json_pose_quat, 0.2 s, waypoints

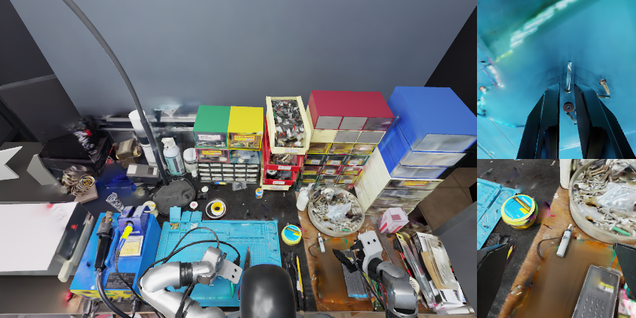R 228 -273 163, 73 35 -58, 38 -92 -7, 82. L 183 145 19, -2 1 -100, -93 36 2, 11. Camera -74 66 935, 65 0 -76, 1 -100 0
{"right": {"position": [0.228, -0.273, 0.163], "rotation": [0.120, -0.876, -0.155, -0.440], "gripper": 0.082}, "left": {"position": [0.183, 0.145, 0.019], "rotation": [0.004, 0.568, -0.823, -0.011], "gripper": 0.011}}

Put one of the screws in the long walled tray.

{"left": {"position": [0.182, 0.145, 0.009], "rotation": [0.006, 0.570, -0.821, -0.009], "gripper": 0.010}}
